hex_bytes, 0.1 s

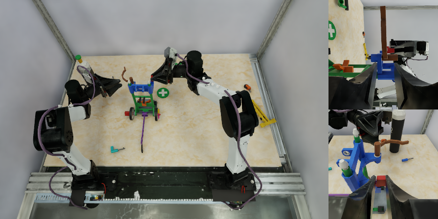R -76 705 571, -100 0 6, 6 0 100, 15. L -243 738 565, 76 0 64, 1 -100 -1, 29. Camera 946, -3 87 49, 100 4 0

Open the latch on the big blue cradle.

8067E07FD80880573AE02800800800800800800AAB
